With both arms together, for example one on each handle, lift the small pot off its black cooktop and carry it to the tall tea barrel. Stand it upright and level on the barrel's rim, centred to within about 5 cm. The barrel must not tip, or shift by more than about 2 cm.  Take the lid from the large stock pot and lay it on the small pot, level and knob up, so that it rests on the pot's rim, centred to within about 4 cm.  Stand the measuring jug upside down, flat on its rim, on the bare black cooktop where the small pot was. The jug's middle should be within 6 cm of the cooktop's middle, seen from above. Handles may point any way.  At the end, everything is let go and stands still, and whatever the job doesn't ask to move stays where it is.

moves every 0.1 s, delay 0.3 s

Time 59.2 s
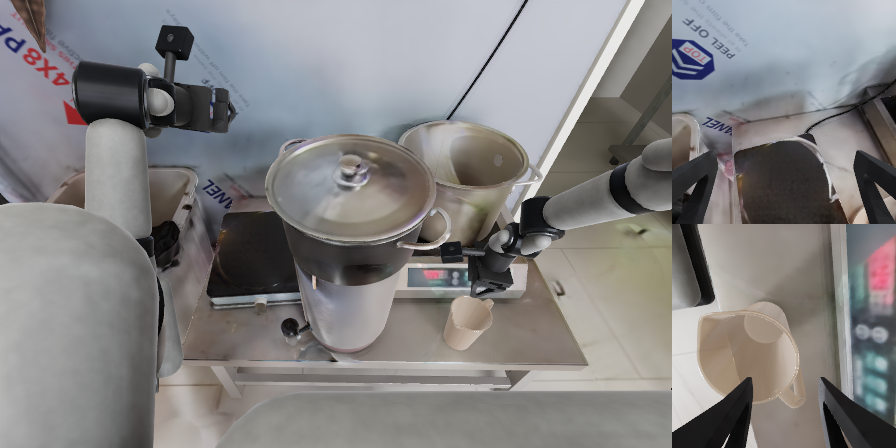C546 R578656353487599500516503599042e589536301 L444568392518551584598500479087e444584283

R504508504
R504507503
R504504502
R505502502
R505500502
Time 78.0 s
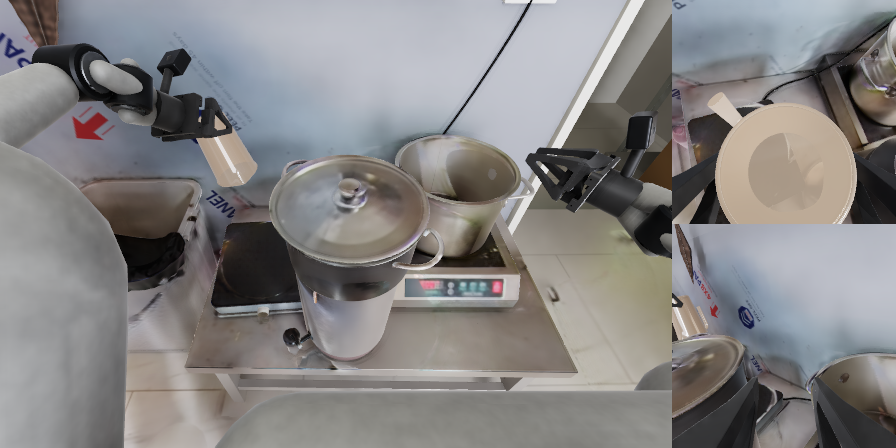C546 R580572362434497575574515566035e620564238 L442583396539567563592475470073e420535282

L496534511502498508490
L499526507501499505490
L499528506501499505490
L496530509502498507490
L496535510502498508490
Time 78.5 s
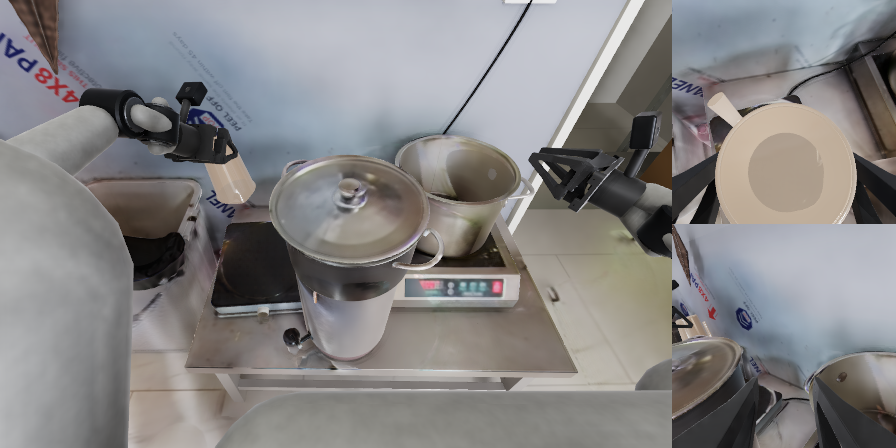C546 R581572362435497576575516564035e619565237 L440601400529570565595486472073e424544286

L500526506501499505490
L503527504500500503490
L503530506501499503490
L505536506501499503490
L507527502
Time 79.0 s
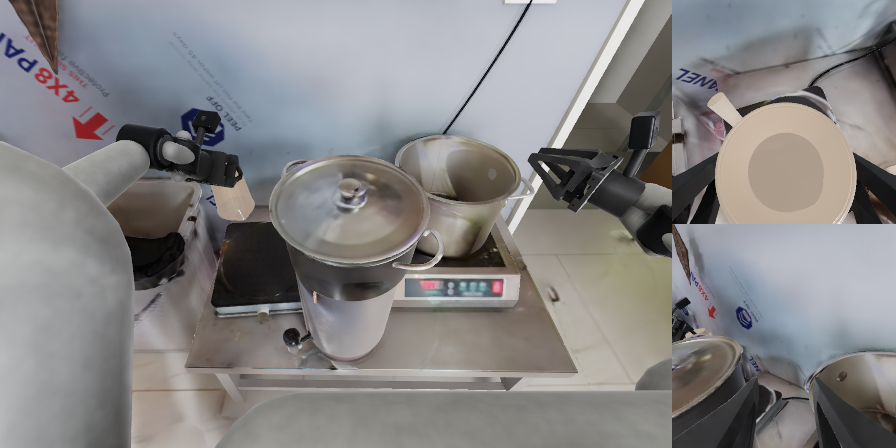C546 R581573362435497576575516565035e619565237 L438614403520572567597497474073e429551290

L508525502
L507526504
L509534502
L513528499e515517504
L513527500
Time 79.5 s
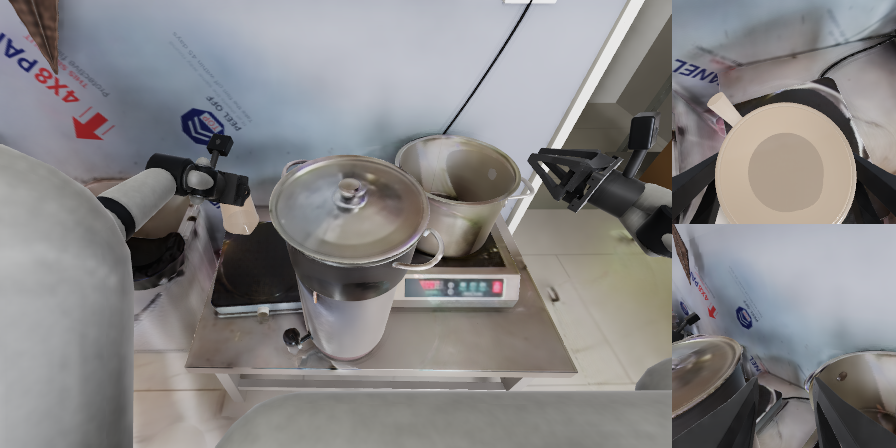C546 R581573362435497576575516565035e619565237 L439627405516572568597502476073e435557293

L510531501
L513536501
L515526500
L518524501500502498490
L512514503
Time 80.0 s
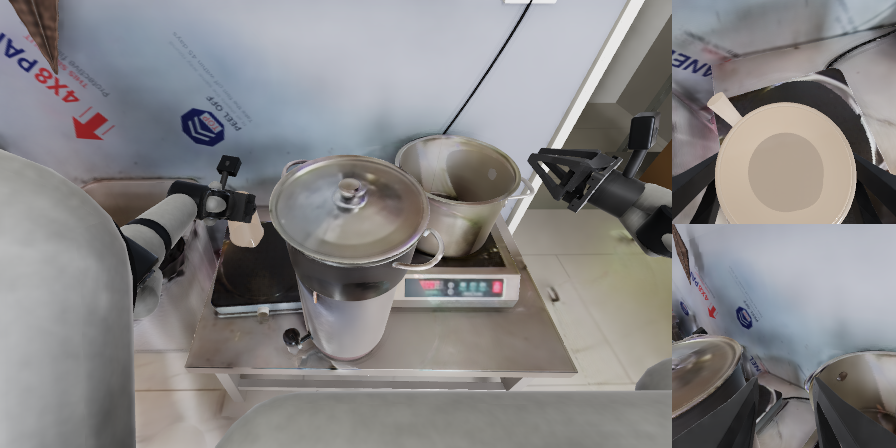C546 R581573362435497576575516565035e619565237 L441642405515571569597502477073e444564296

L516524499
L517534498499502498490
L512532498
R501504501 L513529499
L515524500
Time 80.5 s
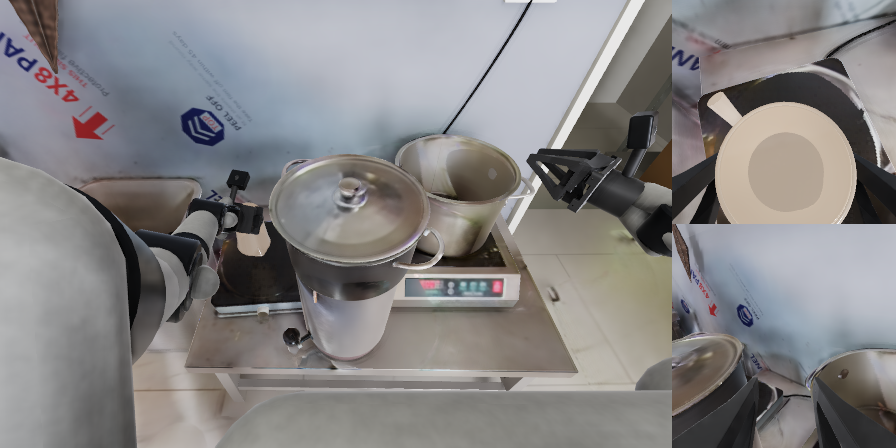C546 R581571362435498576574516565035e619565237 L444651406515571569597502476073e455569300

L510520503
R500496500 L507517502
R500498500 L506515501
R500498500 L505509501
R500496500 L504507502
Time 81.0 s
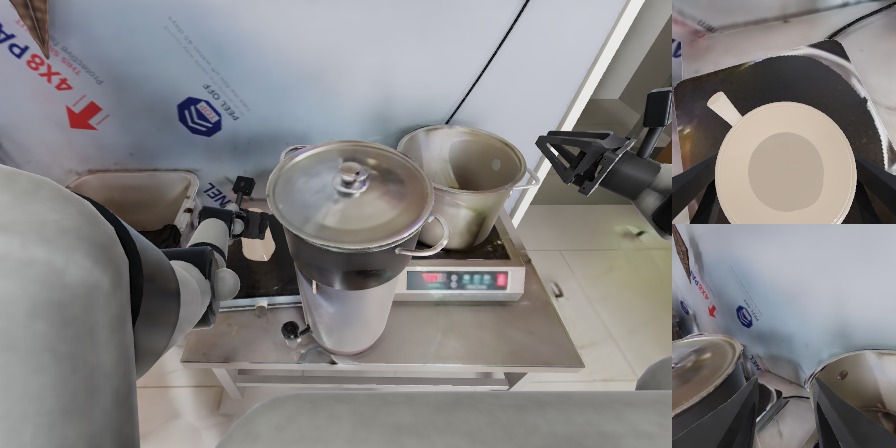C546 R581563362435497576575516565035e619564237 L446655405516572568597501476073e459572299

R500495500 L504507502
R500496500 L503509501
L502509500
L502507500
L504506501
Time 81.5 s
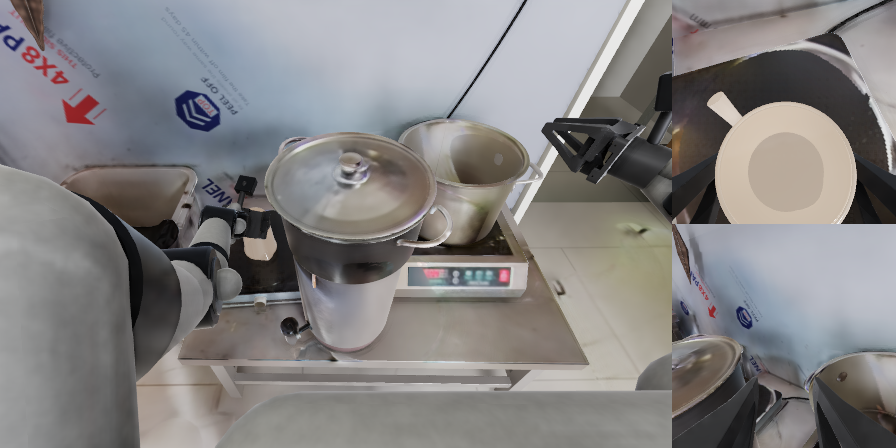C546 R581559362435497576575516565035e619564237 L448655406516571568597501476073e460573299

L505505501500501499518
L504503501500501499518
L503501501500501499516
L502500500
L503501500
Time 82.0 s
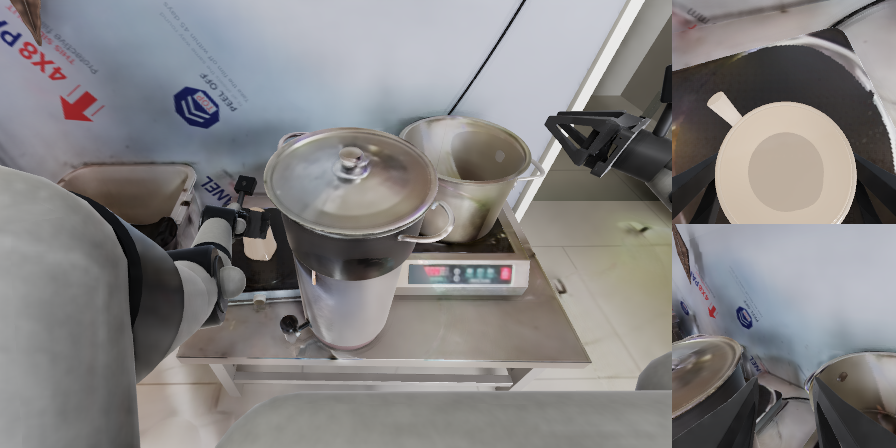C546 R581557362435497576575516565035e619564238 L448655406516571568597501476086e461573299

L502501500
hold
hold
hold
hold
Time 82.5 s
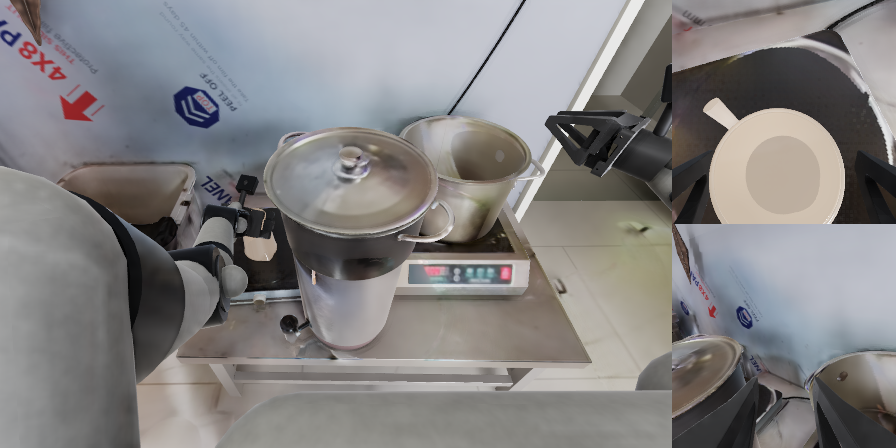C546 R581557362435497576575516565035e619564238 L449654406517571568597500475088e461574298

hold
L498497501507500498500
L495494502515500496500
L489495493510499498500
L487497487503498501500
L493482489502499501500
L498470493504499500500
L496470490503499500500
L494475487502499500500
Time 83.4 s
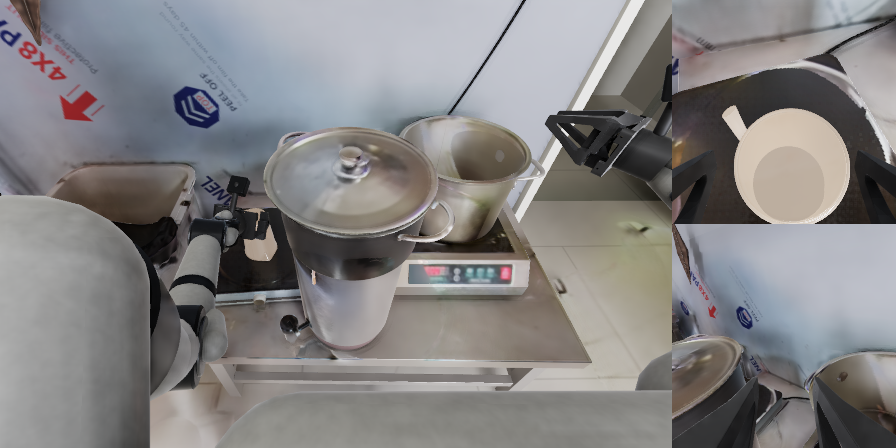C546 R581557362435497576575516565035e619564238 L447647405521560578597499475088e454586286

L496482488502499500500
L497485492
L497494495
L496499498
L497502499
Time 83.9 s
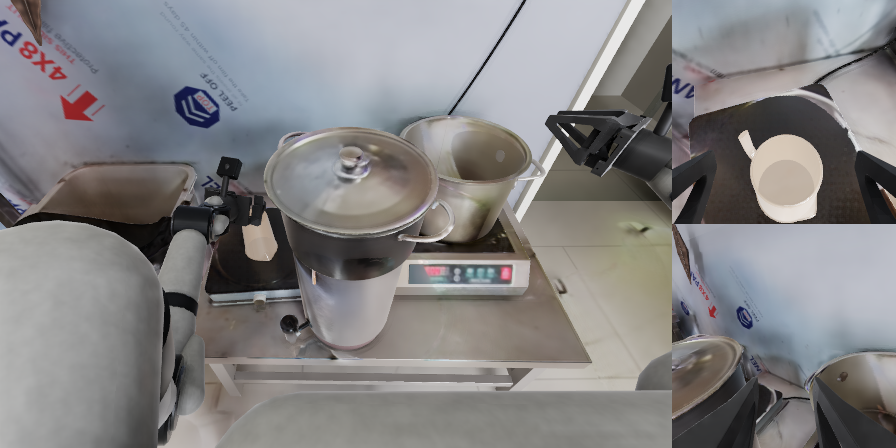C546 R581557362435497576575516565035e619564238 L447633402522555581597500474088e450592277

L497503499
L497503499
L497503499
L498502499
L498502499
L499502499
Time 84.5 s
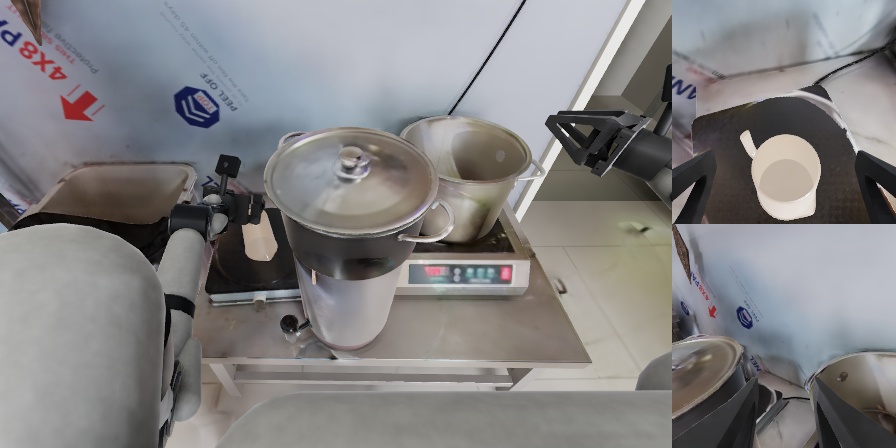C546 R581557362435497576575516565035e619564238 L447632401521555581597500475088e449592276

hold
hold
hold
hold
hold
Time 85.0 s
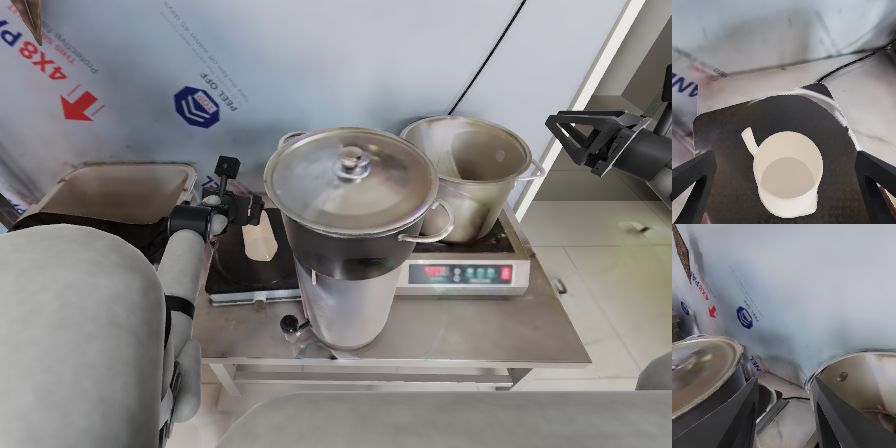C546 R581557362435497576575516565035e619564238 L446632401521555581597500475088e449592276

hold
hold
hold
hold
hold
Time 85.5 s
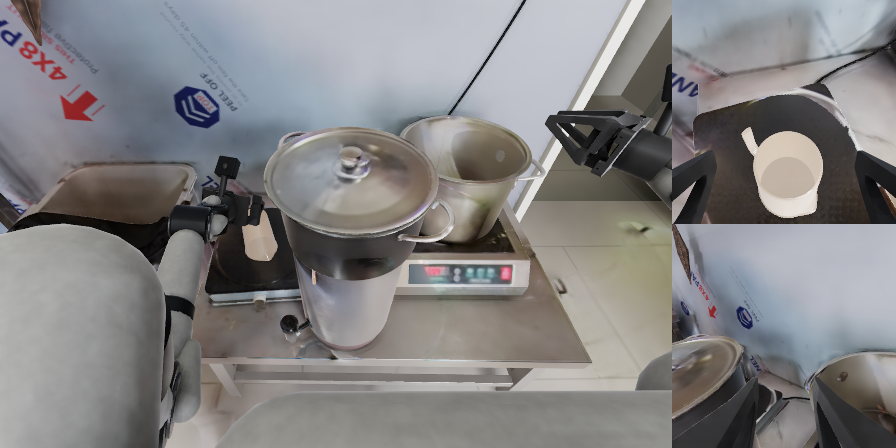C546 R581557362435497576575516565035e619564238 L446632401520555581597500475088e449592276

hold
hold
hold
hold
hold
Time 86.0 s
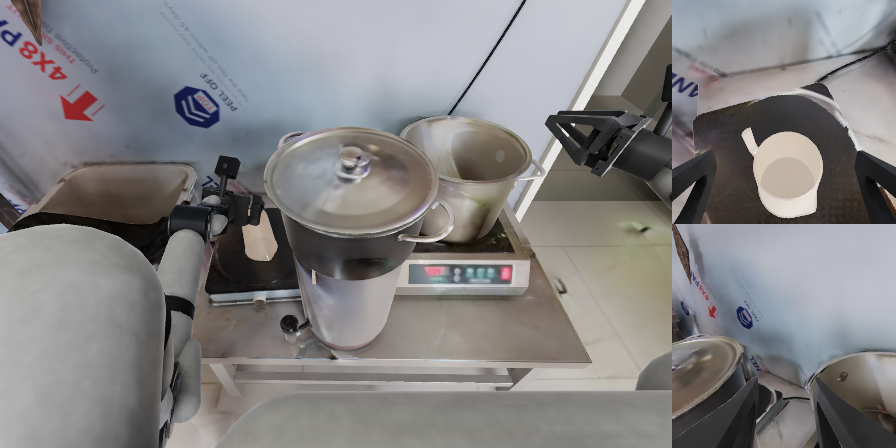C546 R581557362435497576575516565035e619564238 L446632401520555581597500475088e449592276

done
